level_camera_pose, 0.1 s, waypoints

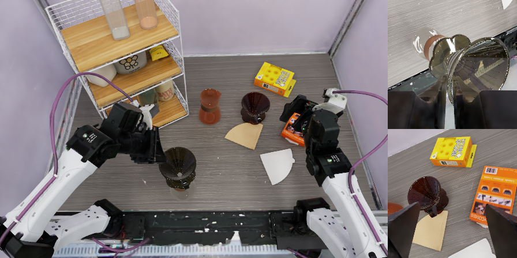R 299 737 481, 14 27 95, 93 30 -22, 86. L -120 737 327, 53 79 31, 85 -47 -24, 7. Camera 958, -3 87 50, 100 4 0
R575684370514527595593530478086 L470684332553579531585453476007

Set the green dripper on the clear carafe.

L470687332554579531584452475000
